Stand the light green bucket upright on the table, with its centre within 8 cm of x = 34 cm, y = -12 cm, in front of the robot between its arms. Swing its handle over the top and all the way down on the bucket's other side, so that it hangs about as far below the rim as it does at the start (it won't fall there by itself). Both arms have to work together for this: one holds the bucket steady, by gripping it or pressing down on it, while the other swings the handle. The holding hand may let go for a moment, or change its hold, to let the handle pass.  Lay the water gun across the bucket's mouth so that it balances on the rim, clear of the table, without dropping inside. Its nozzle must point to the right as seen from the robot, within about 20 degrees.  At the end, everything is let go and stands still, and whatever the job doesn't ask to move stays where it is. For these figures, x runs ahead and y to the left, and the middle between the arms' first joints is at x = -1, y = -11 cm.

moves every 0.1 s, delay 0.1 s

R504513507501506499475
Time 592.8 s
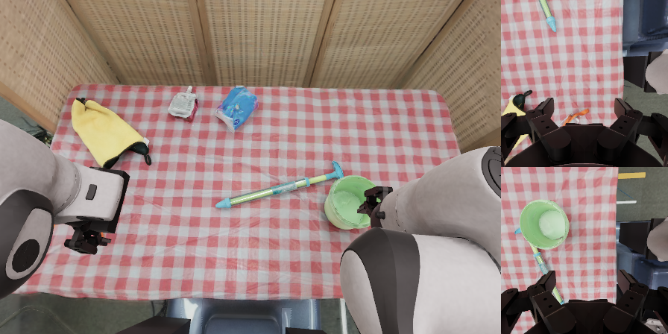C569 R555639268498600499494499400085e548556150 L432640277500600499491499400085e423555160

R508525514501513499475
R508527514501513499475
R511537517500516499490
R513542520500519498500
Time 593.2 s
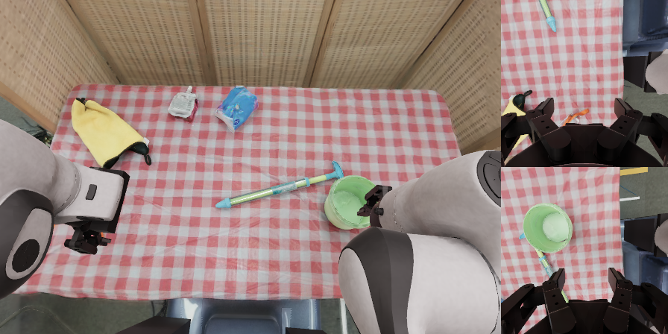C569 R557643271498600502486502401060e548555153 L432640277500600499491499400085e423555160

R511536517499516498500
R511537517499516498500
R510535517499516498500
R510534517500516498500
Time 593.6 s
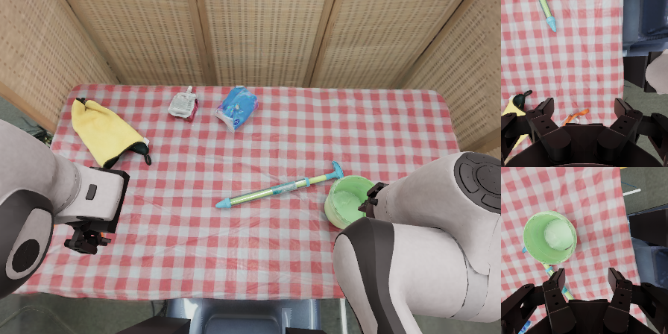C569 R560651276500600504471503404060e547552160 L432640277500600499491499400085e423555160

R507527512499512499500
R506525510499510499500
R506522509499509499500
R505520509500509499500
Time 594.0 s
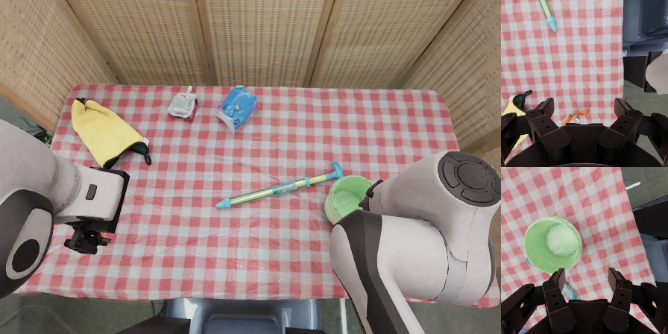C569 R562658280501600504461504408060e547550167 L432640277500600499491499400085e423555160

R505519508500509499500
R504518507499508499500
R504517506499507499500
R504517505499507499500
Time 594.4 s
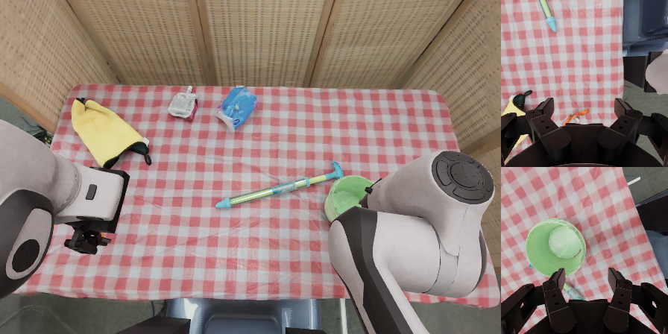C569 R563661282501600505456505411060e547549171 L432640277500600499491499400085e423555160

R504516506499507499500
R504515505499506499500
R503512504499504499500
R503510503499503499500
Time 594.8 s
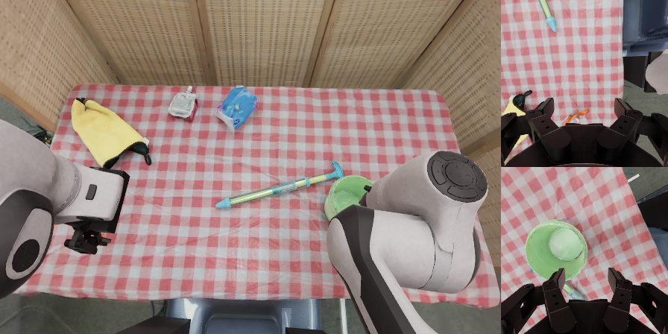C569 R563664283501600505451505413060e547548174 L432640277500600499491499400085e423555160

R502508503
R502507502
R502507502
R502507502
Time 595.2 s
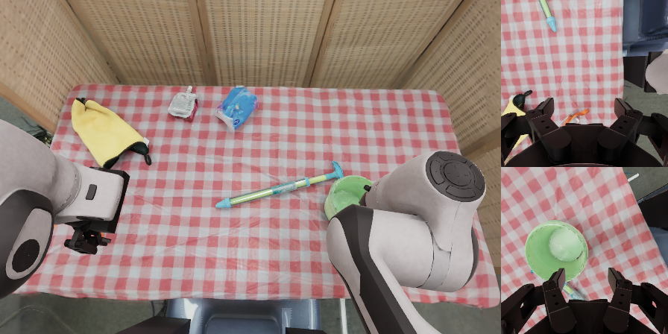C569 R564664283502600505450505413060e547548175 L432640277500600499491499400085e423555160

R501506502
R501503501
hold
R501498501
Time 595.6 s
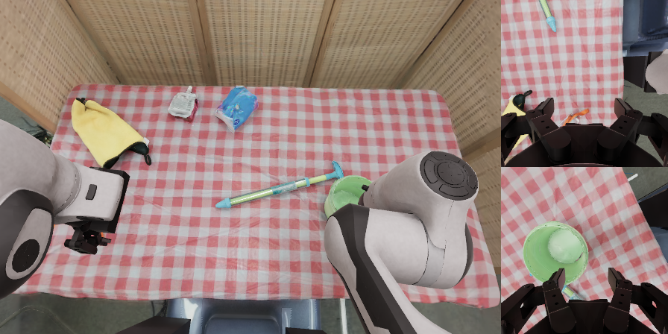C569 R564666283502600504449504414060e547548177 L432640277500600499491499400085e423555160

R501497501
R500497501
hold
hold
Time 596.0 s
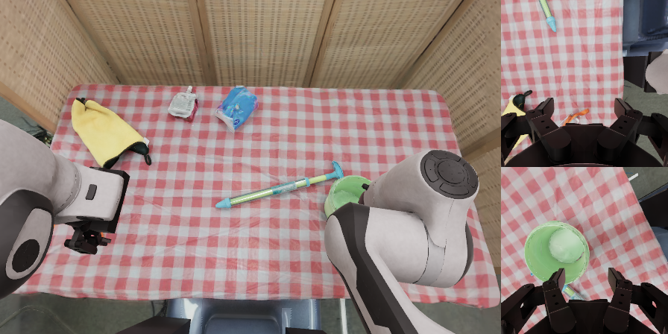C569 R564666284502600504449505414060e547548177 L432640277500600499491499400085e423555160

hold
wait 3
R498514500500503500490
R495529501500507500490
R493542503500510500490
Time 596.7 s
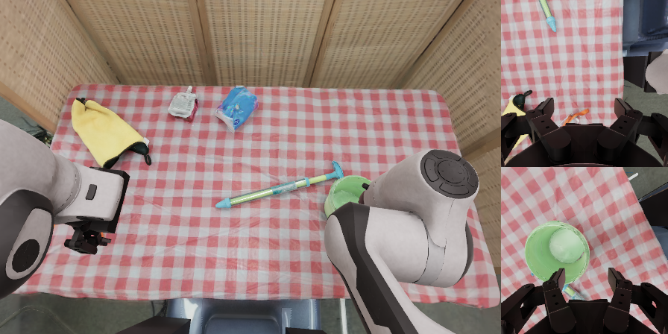C569 R564666284502600504448505415055e547548178 L432640277500600499491499400085e423555160

R493553503500509500500
R496554503499506500500
R499550503499504500500
R501536503500503499500
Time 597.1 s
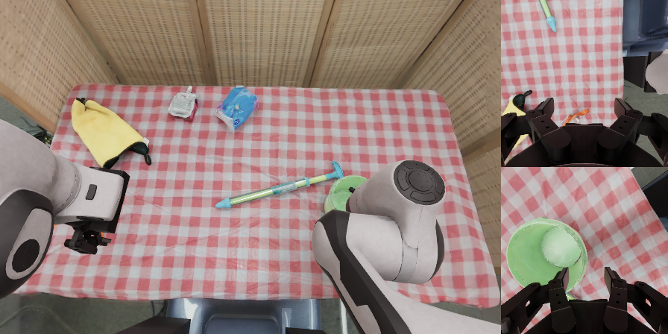C569 R561679284503600504441504420050e548548187 L432640277500600499491499400085e423555160

R502529502
R502523502
R502519501
R503518500
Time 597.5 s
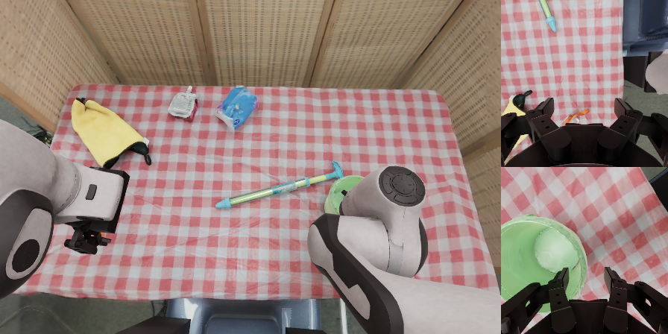C569 R561687285503600503439504421050e550548196 L432640277500600499491499400085e423555160

R503517499
R503516499
R502515499
R502514499
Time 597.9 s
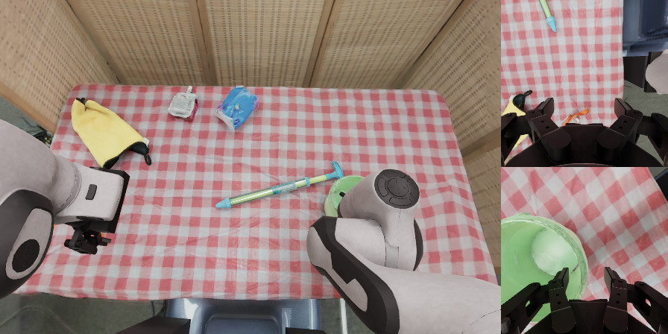C569 R561691285503600503439504421050e551549200 L432640277500600499491499400085e423555160

R502514499
R502511499
R502508499
R502506499
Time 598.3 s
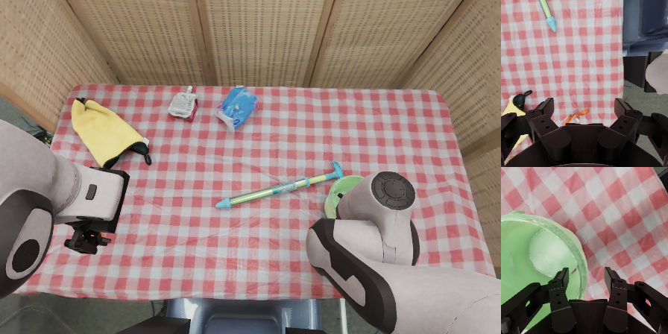C569 R561694285503600503439504421050e552549203 L432640277500600499491499400085e423555160

R502504499
R502503499
R501502498
hold
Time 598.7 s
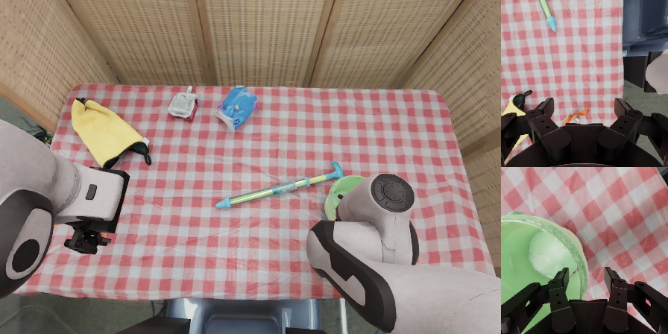C569 R561695285504600504439505421050e552549204 L432640277500600499491499400085e423555160

hold
hold
hold
hold
R500500501500500500460
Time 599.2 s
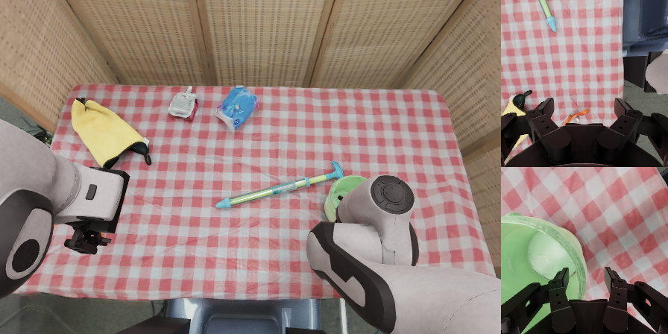C569 R561695285504600504439505421050e552549204 L432640277500600499491499400085e423555160

R500500501500500500460
R500500501500500500460
R500500501500500500466
R500500500500500500481
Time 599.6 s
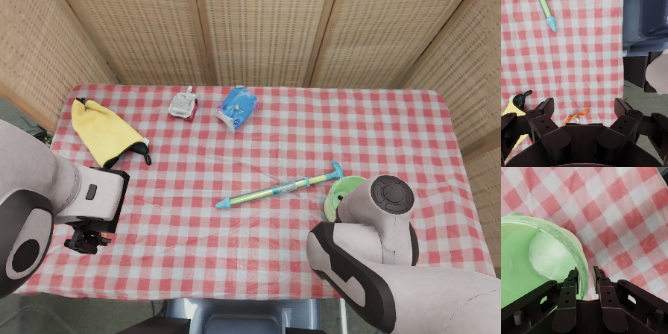C569 R561695285504600504439505421015e552549204 L432640277500600499491499400085e423555160

R500500500499500500490
R500500500499500500490
R500500500499500500490
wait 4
R500485500
R500470500499499501490
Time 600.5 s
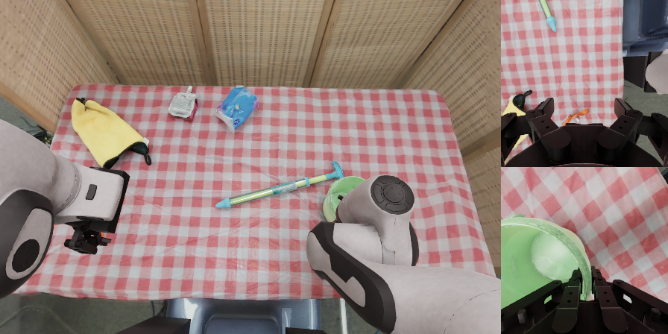C569 R562695285504600504439505421011e552549203 L432640277500600499491499400085e423555160

R500456499
R499458499
R488454495503497501490 L504509504498502495460
R477454490503496502490 L508517507497504490460
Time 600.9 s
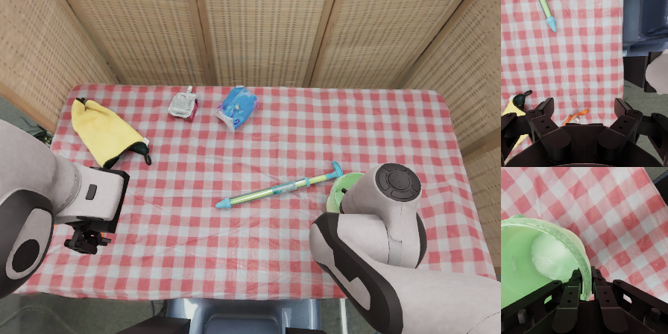C569 R563689286505600501439504421011e551549200 L432640277500600499491499400085e423555160

R469456486502495503490 L512524510495505486460
R458465482502494503490 L515531512494506483460
R451475479503494503490 L516534513493507482460
R446485476503494504490 L517535514493507482460
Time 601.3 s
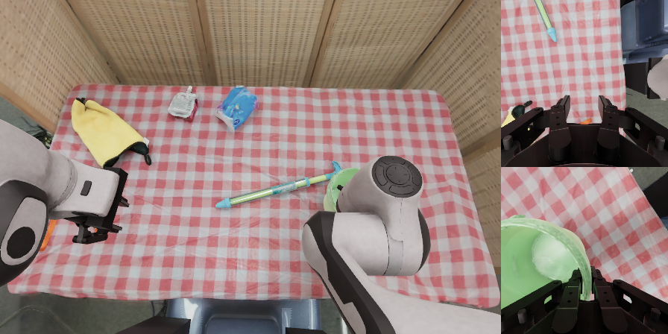C569 R558679285506600501441505419011e548548189 L433643279509600497488498401041e422554164

R458491478502496504490 L513527511494506487474
R459494477502498504490 L513525512494506487489
R458494478502498503490 L514523514495506486500
R452494477502498503490 L516525516495506484500
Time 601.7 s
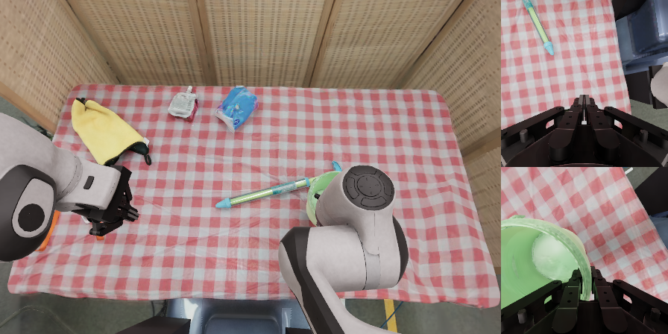C569 R545677281506600503447505416011e545548182 L437652281524597490481495402001e419550175

R461493480502499503490 L512520514496505488500
R459492479502498504490 L511523514495505487499
R459492478502498504490 L513524515495506486499
R454492476501498504490 L515526517494507484499
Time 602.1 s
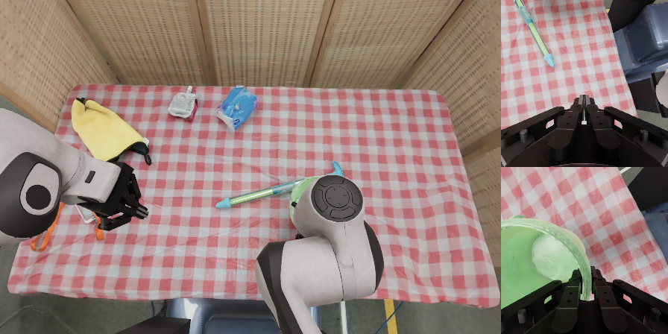C569 R535677278506600503449505414011e544548179 L439657283534593486476494403001e419549183

R463493479501499503490 L511522514495505488499
R461493478502499503490 L511524514494505488499
R459493478502498503490 L512524514494506486499
R454493476502498504490 L514526514493507484499
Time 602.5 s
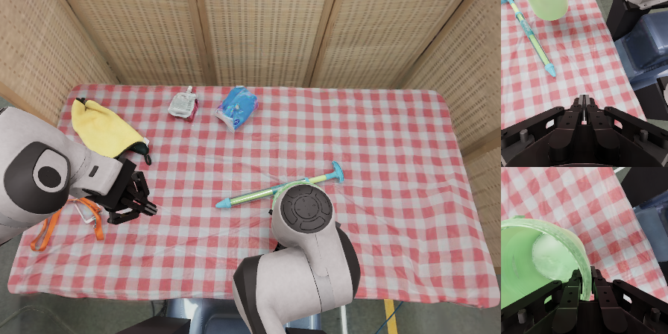C569 R524677274506600503452505413011e543548177 L442663286545587481471494404001e419548195

R464493479501499504490 L510521512494506488499
R463492479501498503490 L510524514494506488499
R462492480501498503490 L512524515494506486499
R455492479501498504490 L514526516494507484499
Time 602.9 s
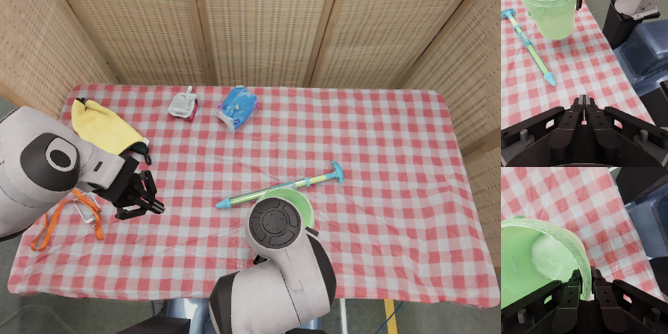C569 R513677269505600503455505411011e543548176 L445669288554580474466493406001e422548207

R463492482501499504490 L510522513495505487499
R460492482501499504490 L509525514495505487499
R458493482500498504490 L510526515495505486499
R452493480500498504490 L512527515495506483499
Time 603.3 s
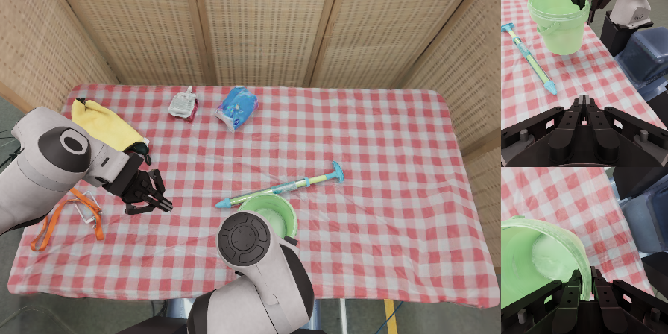C569 R502677265506600505458507410011e542549174 L449675291563571467459494409001e425552222

R461494483499499504490 L508522513496505487499
R459500482498499504490 L508526514495505486499
R458506482498498504490 L511528516495506484499
R456510482497498504490 L514527516495506483499
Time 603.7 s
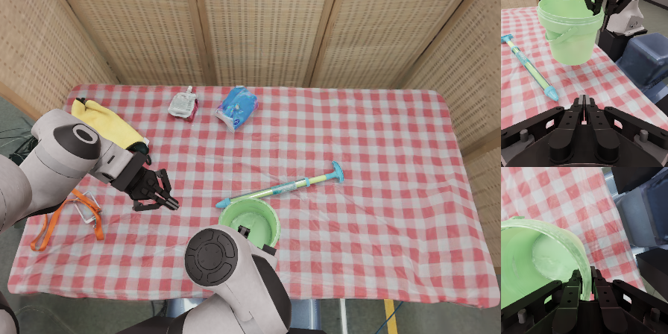C569 R492676261506600507461508408011e541549174 L451681293569561461454495411001e427558235

R461524485497498504490 L519535513495506483499
R468536490498499504490 L524541509495505483499
R479536495498499504490 L523536506496504486499
R488537499498500503490 L524533500497503490499
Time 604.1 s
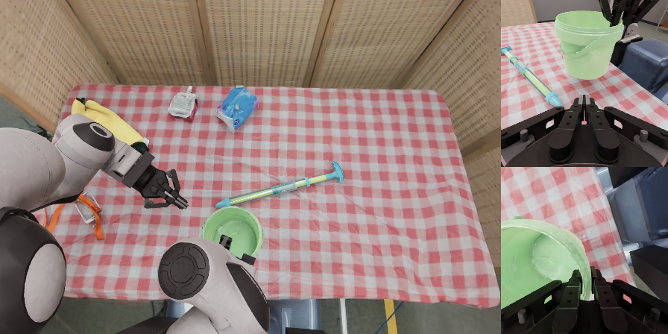C569 R482681257505600506463507407011e539549180 L456689295574549455449498414001e428567248

R494534502 L522526497498501493499
R497529504 L521520496499500495499
R497520503 L515513498500499496499
R497514502 L513512498501499497499
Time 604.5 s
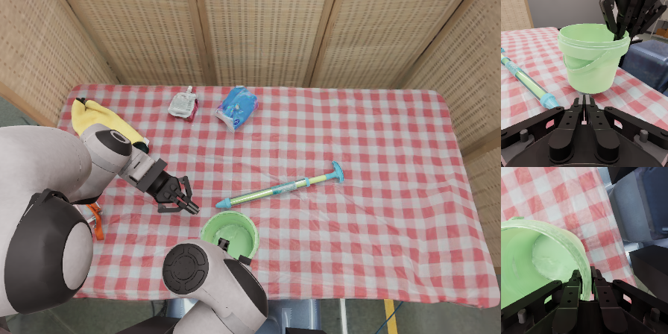C569 R481691256504600504463505407011e536549191 L462697293576544451447498416001e430573255

R497508503 L512513498501499498499
R497505503 L513514497
R497503503 L513514495
R497503503 L513514494
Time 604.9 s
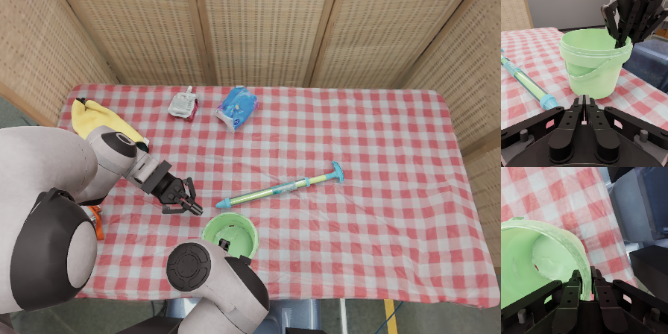C569 R481694256504600503463504407011e536549196 L464699293576543451446498416001e431574255

R497504503 L512514494
R497504503 L511513494
R497505503 L511513495
R497504502 L509511496
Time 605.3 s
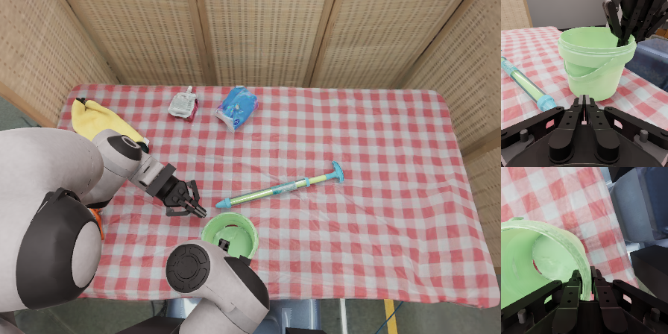C569 R480694256504600504463505407011e536549197 L466701292576543451446498416001e431575256

R498504502 L507509497
R498503502 L506508498
R498503502 L505507498
R498503501 L504506498
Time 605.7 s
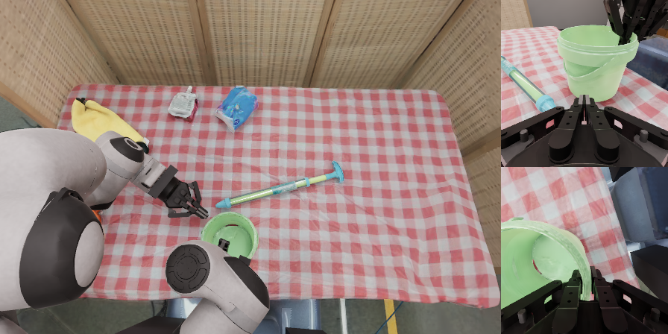C569 R480694256504600504463505407011e536550197 L468702291576543451447499415001e432575256

R498503501 L503504498
R498503501 L502502499
R499503500
R500503499
